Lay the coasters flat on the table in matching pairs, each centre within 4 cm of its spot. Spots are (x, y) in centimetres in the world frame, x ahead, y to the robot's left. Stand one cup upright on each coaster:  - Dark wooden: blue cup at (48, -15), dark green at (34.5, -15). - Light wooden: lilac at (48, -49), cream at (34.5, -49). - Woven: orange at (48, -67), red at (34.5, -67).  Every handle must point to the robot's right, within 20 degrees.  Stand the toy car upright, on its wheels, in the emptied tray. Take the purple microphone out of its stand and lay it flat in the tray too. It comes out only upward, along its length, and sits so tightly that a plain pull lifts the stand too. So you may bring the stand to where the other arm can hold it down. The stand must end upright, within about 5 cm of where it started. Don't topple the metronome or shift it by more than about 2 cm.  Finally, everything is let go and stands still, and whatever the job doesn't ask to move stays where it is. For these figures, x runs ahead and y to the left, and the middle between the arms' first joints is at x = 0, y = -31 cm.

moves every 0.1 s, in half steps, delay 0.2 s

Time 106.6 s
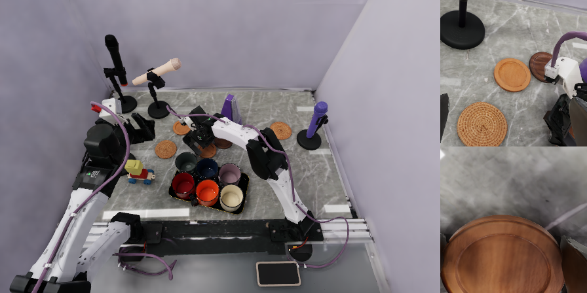C559 R485714375465590525560501580085 L438643358507517598596473497089

R500500500500500500484
R499500501500500500484
R499500501500500500486
R499500501500500500487
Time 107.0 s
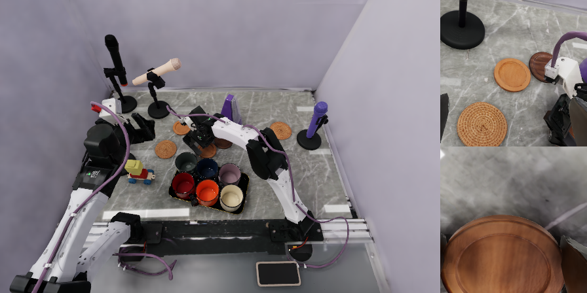C559 R485714375465590525560501580085 L438643358507517598596473497089

R499500501500500500487
hold
R499492501
R499486501501500501490
R499470501504500504490
R497454503506500505490
R496420504512500511490
R490388510519498518490
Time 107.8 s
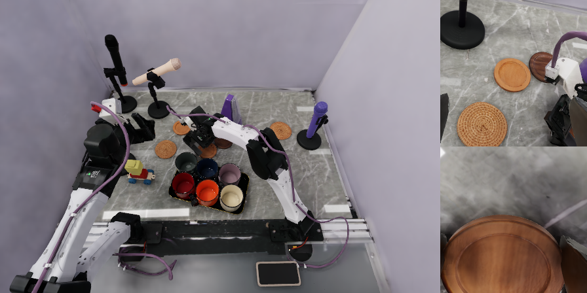C559 R486714374467591524560501580084 L438643358507517598596473497089

R493380513519500518490
R498386514517502514490
R523404511512510508490
R546414507509518505490
